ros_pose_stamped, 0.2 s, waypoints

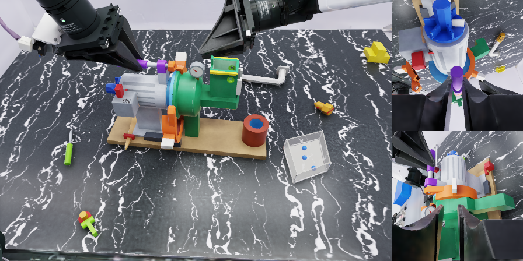R 377 7 181, -11 97 -21, 66 -9 -75, 22. L 320 135 184, 22 -27 -94, 97 -8 25, 14. Camera -104 -8 483, 67 5 -74, 6 -100 -2
right_pose: {position: {x: 0.3769, y: 0.0068, z: 0.1806}, orientation: {x: -0.715, y: -0.308, z: -0.179, w: 0.601}}
right_gripper: {position: 0.0217}
left_pose: {position: {x: 0.3202, y: 0.1354, z: 0.1840}, orientation: {x: 0.735, y: 0.654, z: -0.009, w: 0.176}}
left_gripper: {position: 0.0136}

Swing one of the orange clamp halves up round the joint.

right_pose: {position: {x: 0.3691, y: 0.0094, z: 0.1991}, orientation: {x: -0.716, y: -0.317, z: -0.186, w: 0.593}}
right_gripper: {position: 0.0221}
left_gripper: {position: 0.0000}
